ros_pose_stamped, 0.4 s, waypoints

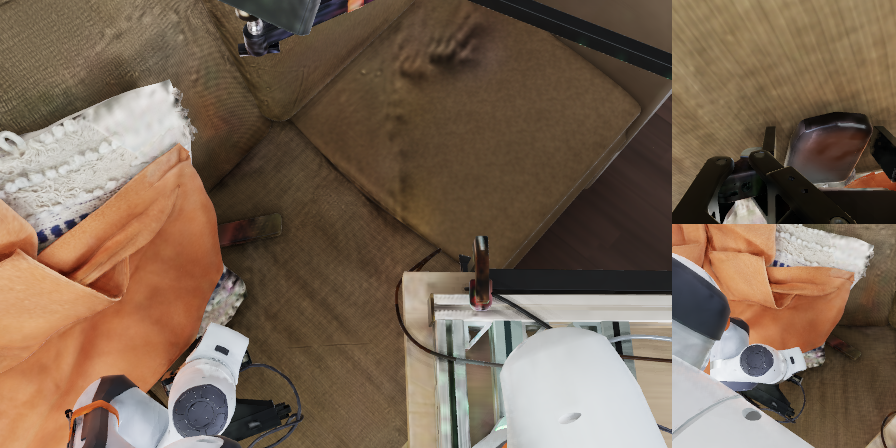R 214 432 154, 37 15 -92, -38 93 0, 71. Camera -24 213 1424, 36 1 -93, 1 -100 0
pose: {position: {x: 0.2144, y: 0.4318, z: 0.1545}, orientation: {x: -0.189, y: 0.961, z: 0.037, w: 0.199}}
gripper: {position: 0.0711}

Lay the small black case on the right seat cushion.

pose: {position: {x: 0.2145, y: 0.4320, z: 0.1588}, orientation: {x: -0.190, y: 0.961, z: 0.037, w: 0.199}}
gripper: {position: 0.0308}
